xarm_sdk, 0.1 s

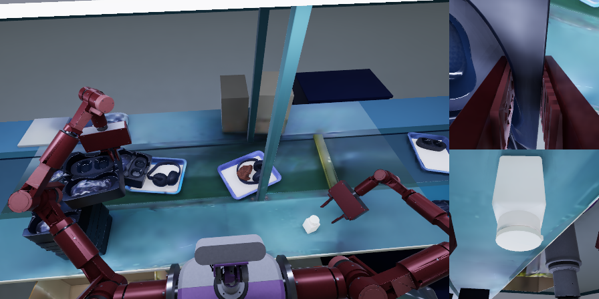R 337 -510 135, -14 53 -84, -96 -28 -1, 79. L 498 428 467, -7 5 -100, 27 -96 -7, 12. Camera -128 17 1215, 65 -4 -76, -7 -100 -1
right.set_servo_cartesian([337.1, -510.2, 135.1, -179.1, 33.2, -73.2])
right.set_gripper_position(732)
left.set_servo_cartesian([498.2, 428.2, 466.9, -176.0, 2.9, 15.6])
left.set_gripper_position(106)

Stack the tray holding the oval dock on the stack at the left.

right.set_servo_cartesian([335.9, -508.9, 134.3, -179.2, 33.3, -73.3])
right.set_gripper_position(739)
left.set_servo_cartesian([464.5, 518.5, 456.0, -176.6, 5.3, 11.6])
left.set_gripper_position(1)
